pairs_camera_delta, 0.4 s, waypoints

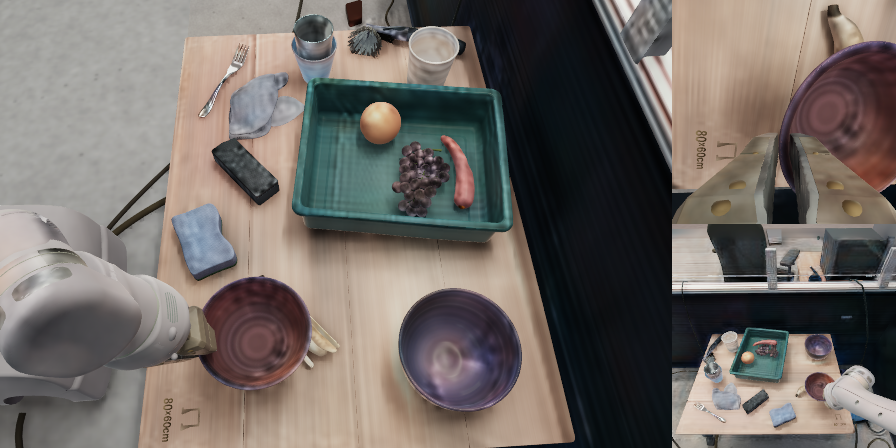R -169 147 608, 24 38 89, 94 -33 -11, 8. Camera 724, 0 -45 -89

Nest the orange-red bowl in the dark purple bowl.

position x=+118 y=-36 z=-78 rotation rx=-0.2 ry=+0.6 rz=-0.3 grip=-8
